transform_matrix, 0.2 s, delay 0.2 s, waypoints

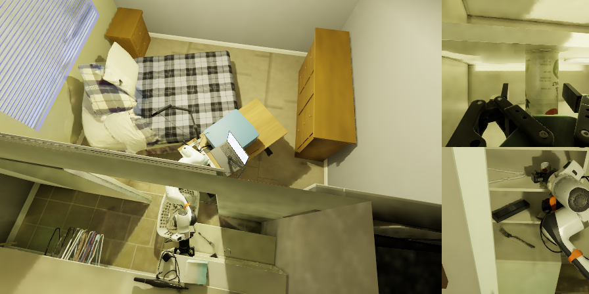R 747 -513 1057, 81 -51 -29, 53 85 0, 76. Camera 726 -186 2770, -29 21 -93, 58 81 0
matrix: -0.248 0.532 0.810 0.747 0.154 0.847 -0.509 -0.513 -0.957 -0.002 -0.292 1.057; gripper: 0.076

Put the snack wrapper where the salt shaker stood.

matrix: -0.253 0.536 0.805 0.680 0.159 0.844 -0.512 -0.475 -0.954 -0.002 -0.299 1.055; gripper: 0.086
